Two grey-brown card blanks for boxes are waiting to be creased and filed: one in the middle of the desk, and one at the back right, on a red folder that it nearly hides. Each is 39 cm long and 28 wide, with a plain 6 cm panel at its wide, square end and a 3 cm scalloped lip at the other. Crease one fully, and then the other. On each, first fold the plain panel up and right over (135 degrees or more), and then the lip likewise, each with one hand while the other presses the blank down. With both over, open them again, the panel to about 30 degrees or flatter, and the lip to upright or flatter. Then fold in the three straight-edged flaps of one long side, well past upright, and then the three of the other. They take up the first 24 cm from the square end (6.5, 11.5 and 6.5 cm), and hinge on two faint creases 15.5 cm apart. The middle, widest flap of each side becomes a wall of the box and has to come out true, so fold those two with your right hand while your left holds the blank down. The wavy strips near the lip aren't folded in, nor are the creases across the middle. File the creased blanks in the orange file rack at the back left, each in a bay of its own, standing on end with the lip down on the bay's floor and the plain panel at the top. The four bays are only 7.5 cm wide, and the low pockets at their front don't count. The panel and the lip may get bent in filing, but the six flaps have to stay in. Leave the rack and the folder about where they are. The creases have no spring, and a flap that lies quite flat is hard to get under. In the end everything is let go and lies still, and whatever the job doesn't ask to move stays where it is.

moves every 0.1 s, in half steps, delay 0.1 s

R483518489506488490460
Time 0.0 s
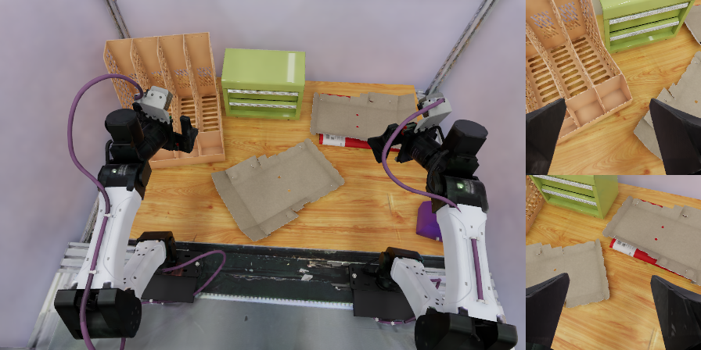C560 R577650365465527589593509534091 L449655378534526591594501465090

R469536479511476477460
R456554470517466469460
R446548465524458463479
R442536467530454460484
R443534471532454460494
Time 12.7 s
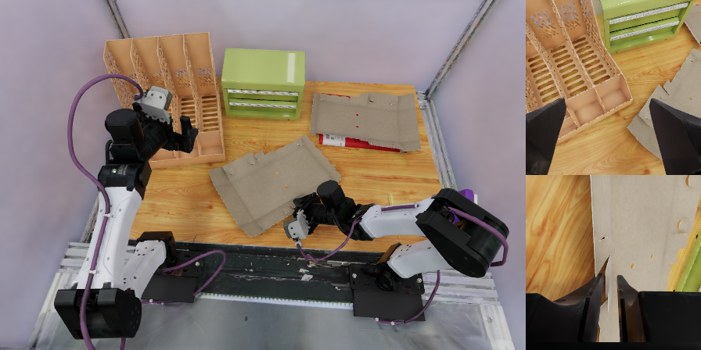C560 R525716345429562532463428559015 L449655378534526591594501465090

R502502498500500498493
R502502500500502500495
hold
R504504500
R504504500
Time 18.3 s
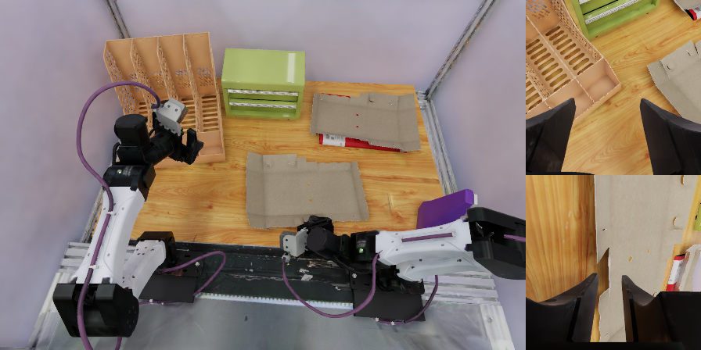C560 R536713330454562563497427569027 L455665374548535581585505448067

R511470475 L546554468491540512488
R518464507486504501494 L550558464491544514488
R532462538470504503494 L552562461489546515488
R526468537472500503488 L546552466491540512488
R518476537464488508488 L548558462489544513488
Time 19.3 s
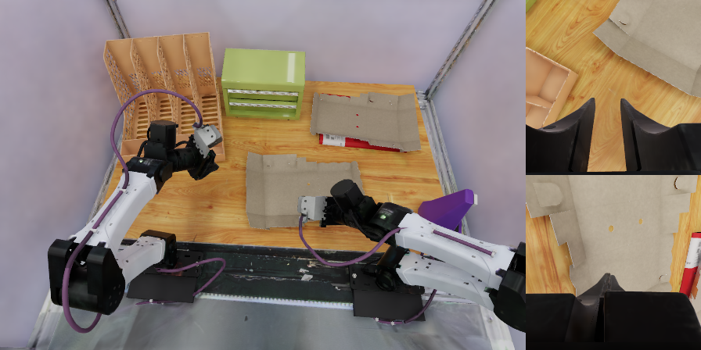C560 R548705341456575549509449586000 L470686365568554549554509416025

R496488536463474520500 L546556458489544511488
R491494528459466522500 L546556456489544511490
R491486526467472522504 L542546460490540508492
R496486534469476522500 L540546460490538508494
R489490517471474523500 L536538464492536506495
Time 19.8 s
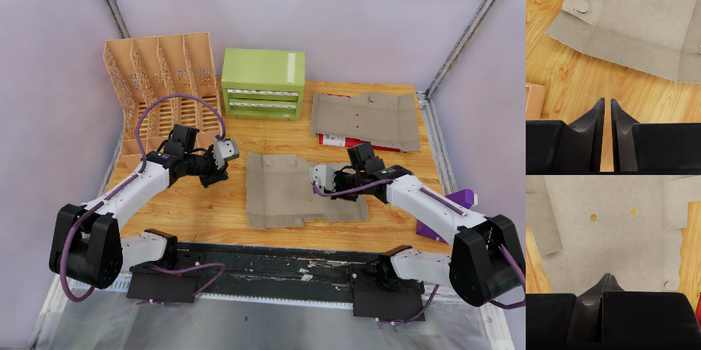C560 R553706352451582529509472596000 L478697360572564529533506406005

R493492520469478522500 L538536466492536506500
R497494520475484519500 L533528470492532504500
R492498506477484519500 L529518477494528502500
R488502497479484521500 L527506483498526500500
R488504497479488519500 L527500485498524500504
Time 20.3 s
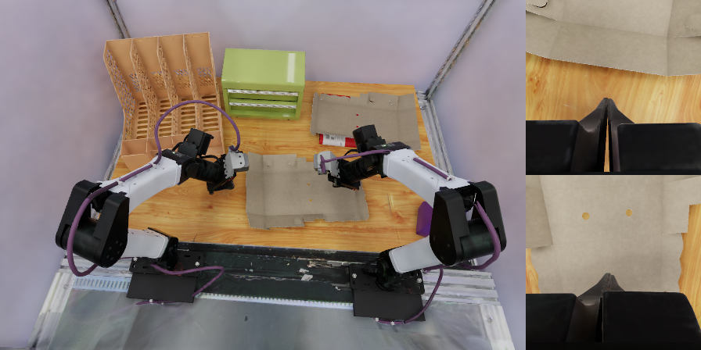C560 R555706357445582514505487599000 L482706355570570514518502402000

R488504499481488519500 L527498487498524498500
R486500499483490519500 L525496487496522498500
R486498503483492519500 L523498487496522498500
R488500501483492519500 L523498485494522498500
R486496499487494517500 L521494485496518496500
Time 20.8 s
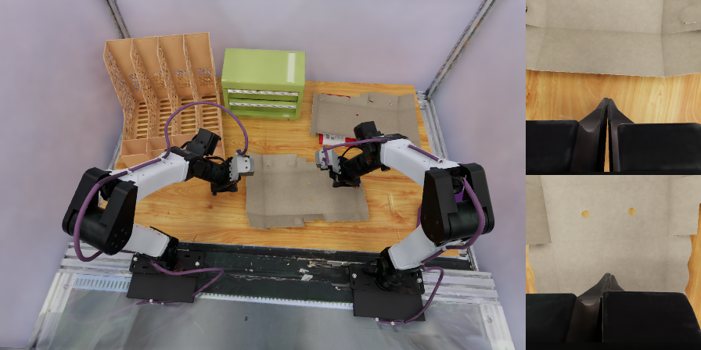C560 R555710359442582505502496600000 L484709354569572507509501400000

R486492495489494517500 L519490487496514496500
R486488493493494516500 L517486487498512494500
R486486495495494516500 L515484489498510494500
R486488495495496516500 L513484489498508494500
R486488495495496514500 L514484491496508494500
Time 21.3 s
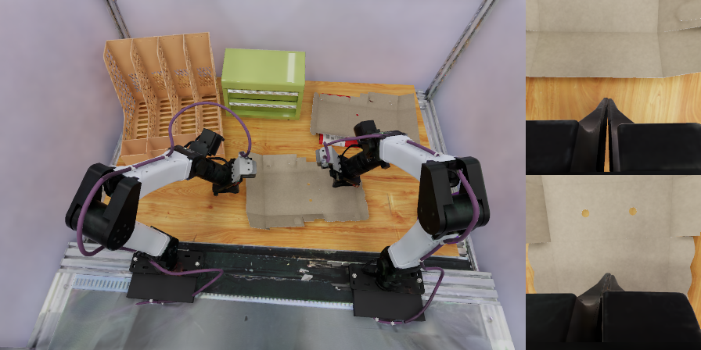C560 R556710359441581501501499600000 L485709354568573504505501400000

R486488497495496514500 L512486491496508494500
R488490497496498510500 L510490494498506494500
R490494496498498508500 L504498492
R494498496 L500502494
L500504496
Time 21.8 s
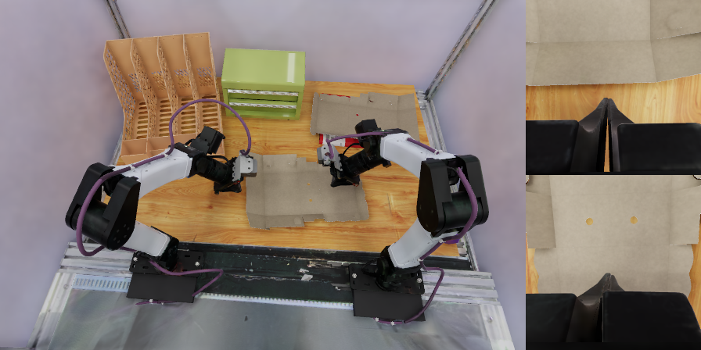C560 R554709359436577499500501600000 L487707353571571501502500400000

L498504498
L498504498
R502502498 L498504498
L498504498
L498504498
R502502498 L498504498
L498504498
R502502498 L498504498
L498504498
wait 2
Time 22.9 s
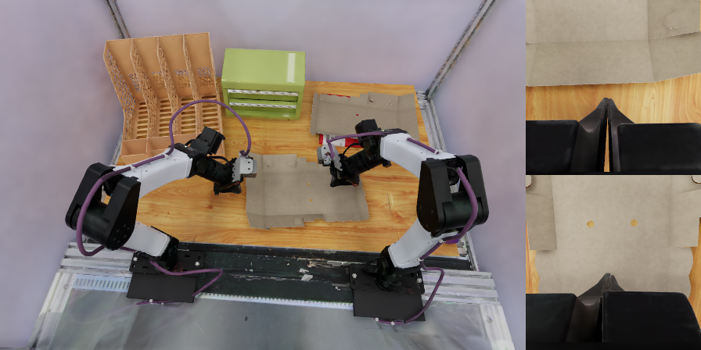C560 R553709359436576499499501600000 L487707352571571500501499400000

hold
hold
hold
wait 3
R500512504 L502524500500498500500
R498524506 L506548496500496500500
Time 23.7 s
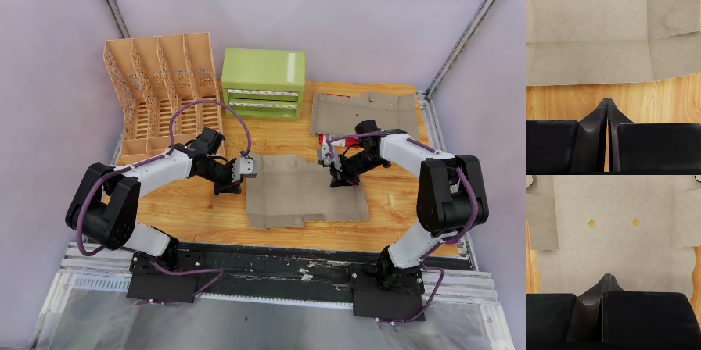C560 R553709358436576498499502600000 L487708352571571500501499400000

R498536506 L508566494500494502500
R496544508 L510568496500492502500
R498550508 L509540512504490500500
R498550506 L507514522508490500500
R498554506 L505498524508492498500
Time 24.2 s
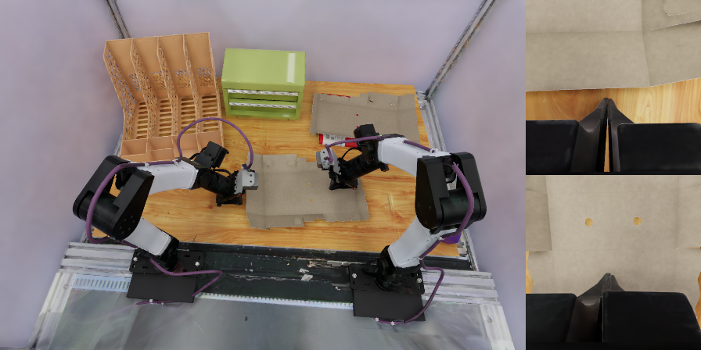C560 R553714359436576499499501600000 L487719348570571499502496400000

R498558506 L503496518506494500500
R498546506 L501500512
R500532506 L498500508
R500518506 L510496508
R500518506 L524490505
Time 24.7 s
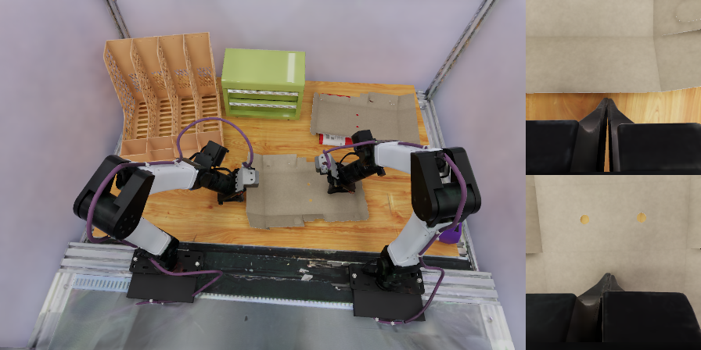C560 R553719359435576499500502600000 L488718350571571502504499400000

R498518506 L536476504
R498518506 L541462510
R500518504 L553442519
R502518504 L563430521
R502518504 L549442514
